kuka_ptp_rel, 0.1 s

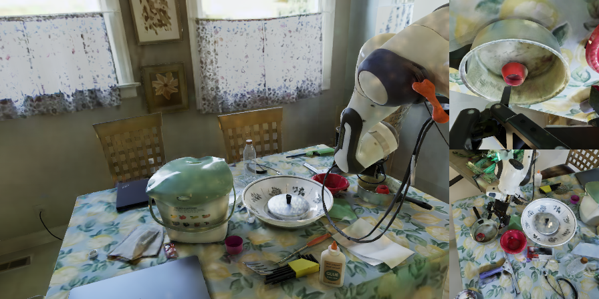R joints 4 38 -50 -124 1 170 58, 423 -498 111, -2 -54 -84, 100 -2 -1, 84. Camera 160 554 629, 64 -68 -37, -75 -66 -7

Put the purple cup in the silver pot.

PTP_REL {A1 1.90, A2 -0.65, A3 -0.56, A4 -1.14, A5 -0.50, A6 0.34, A7 0.03}
GRIP(83.9)
